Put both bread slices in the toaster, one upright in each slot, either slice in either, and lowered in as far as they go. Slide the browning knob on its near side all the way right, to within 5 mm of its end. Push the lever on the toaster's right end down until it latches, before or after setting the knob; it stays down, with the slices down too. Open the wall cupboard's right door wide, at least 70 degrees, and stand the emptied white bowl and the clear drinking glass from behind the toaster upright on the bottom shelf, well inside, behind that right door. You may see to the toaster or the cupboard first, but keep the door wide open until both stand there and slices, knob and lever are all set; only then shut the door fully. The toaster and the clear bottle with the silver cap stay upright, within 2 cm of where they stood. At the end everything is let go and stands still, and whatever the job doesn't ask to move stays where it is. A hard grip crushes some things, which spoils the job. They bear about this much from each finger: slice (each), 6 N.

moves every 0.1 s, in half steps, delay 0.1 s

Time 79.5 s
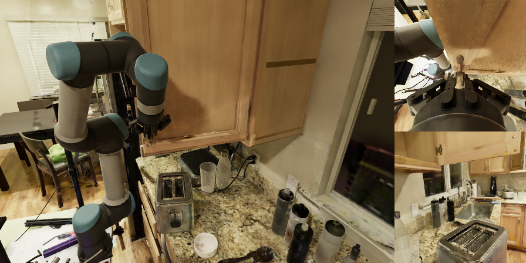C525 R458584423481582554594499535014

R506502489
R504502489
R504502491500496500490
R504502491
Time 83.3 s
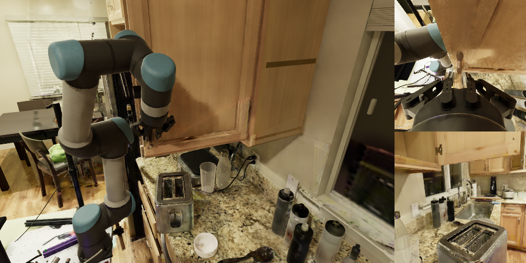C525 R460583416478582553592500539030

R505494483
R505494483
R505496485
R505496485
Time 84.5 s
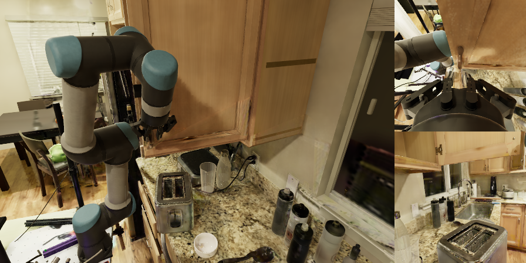C525 R462582412478582553592500539030

R502498491
R502498489
R502498489
R502498491
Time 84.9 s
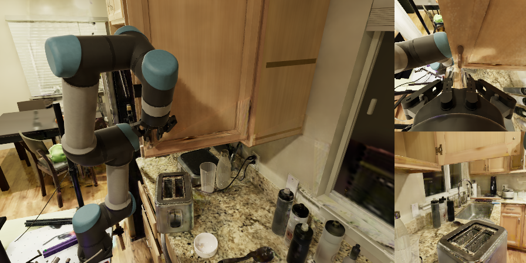C525 R462581411478582553592500539030

R503498493
R503498493
R501498496
hold
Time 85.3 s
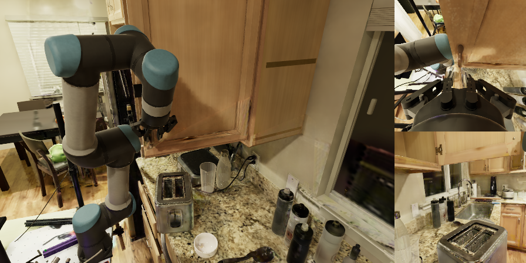C525 R462581410478582553592500539030

hold
hold
hold
hold
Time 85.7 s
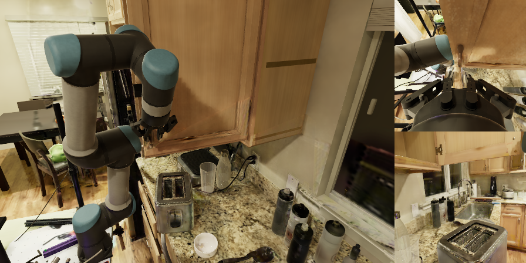C525 R462581410478582553592500539030

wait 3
R502502500
R508506498500504500500
R515514495500508502500
R525522491501516504500
R535532489499522504500
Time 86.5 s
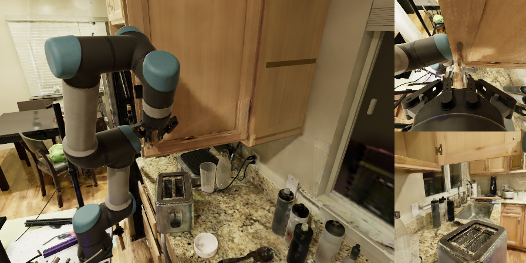C525 R463582409478582553593500538030

R544544487499530506500
R552558486500536508500
R557572487500540510500
R559588489500546512500
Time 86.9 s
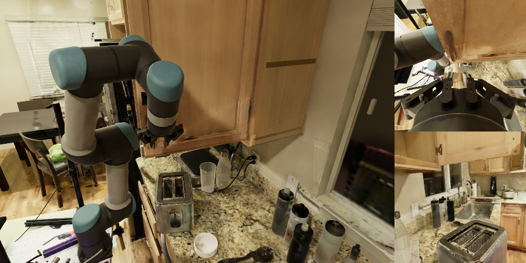C525 R468587408482581555596503527030

R562604492503550514500
R560620496503554516500
R558634503505556517500
R551648511506558519500
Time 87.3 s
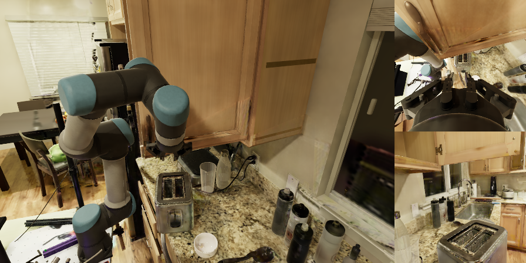C525 R476599406488580559599509508030

R545660520506558521500
R536672528508560521500
R528680537510560522500
R519684545510558522500
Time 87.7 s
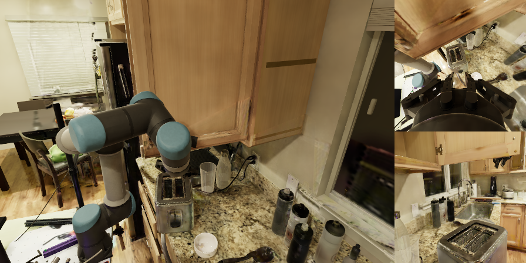C525 R482618407496577563597517484030

R510686553512556522500
R502684561512554522500
R493678567512552522500
R487670570512548520500
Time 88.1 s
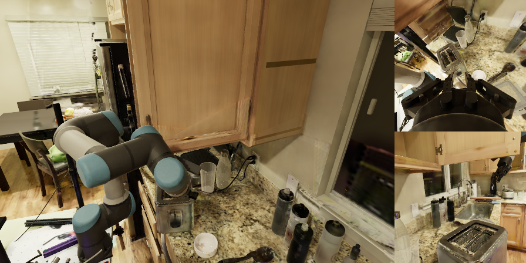C525 R484640413505574567589528463030

R481658571512544518500
R479644569511540516500
R476628564511536514500
R478608557511530512500
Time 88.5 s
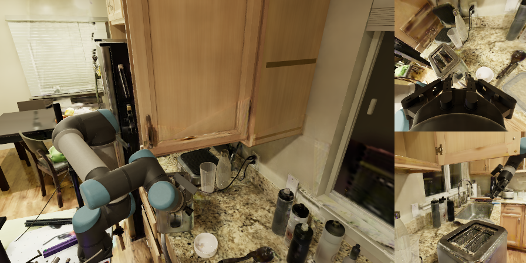C525 R482659421511572569578537449030

R480586547508524511500
R484562536507518507500
R490538524505512505500
R494520513502506502500
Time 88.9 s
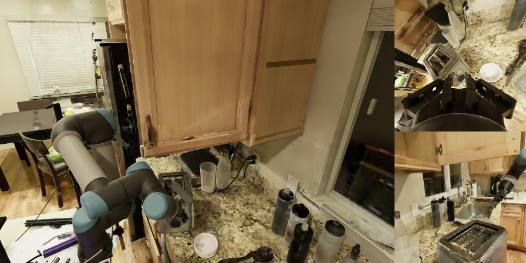C525 R480671427515570570570542443030

R498510509
R499504504
hold
hold
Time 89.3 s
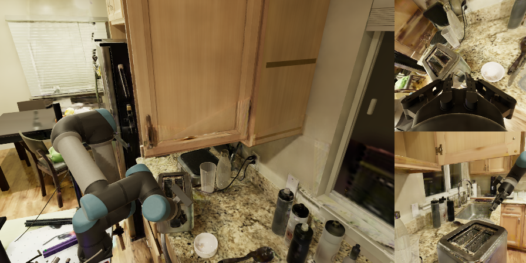C525 R479673428516569570569543442030

hold
R502500500
R509508494498502498500
R520522486495504497500
R532536477493506495500
R547554467491508494500
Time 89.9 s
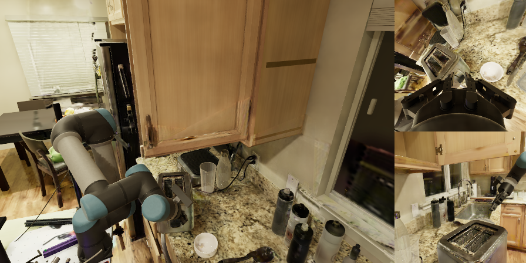C525 R480674427518570570569542441030

R558568460488510490500
R569578454486512489500
R576586451483514485500
R582592450482514483500
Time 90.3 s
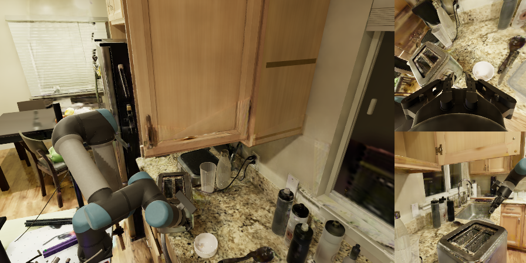C525 R487681423523572565568536436030

R584594451482516481500
R585596453482516481500
R581592458482516479500
R577588465483516477500
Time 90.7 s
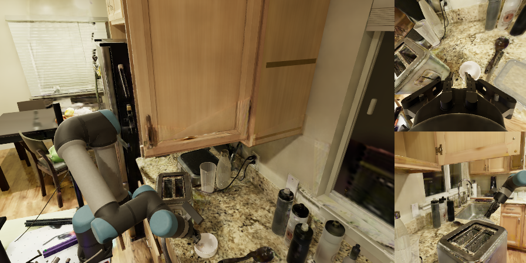C525 R497692417533575557566525429030

R572582472483516477500
R565576477485516476500
R558568485487514476500
R551558490490514478500
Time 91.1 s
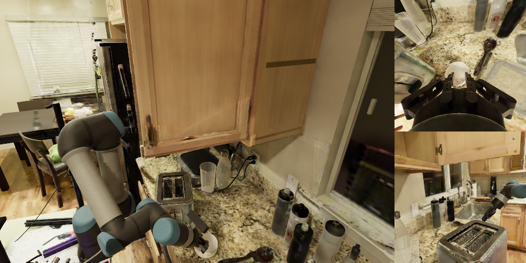C525 R505701413544575549563514423030

R544550496490512480500
R536542499492510481500
R529534501493508485500
R521528502495506487500
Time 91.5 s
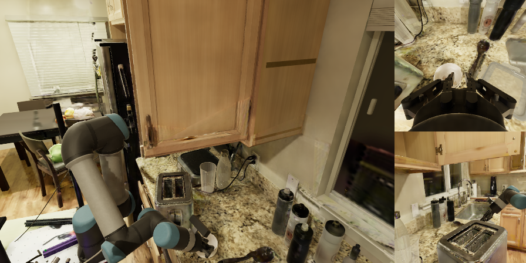C525 R511707412553573543559504420030

R515520503496504491500
R509514502499502494500
R505510503
R502508502
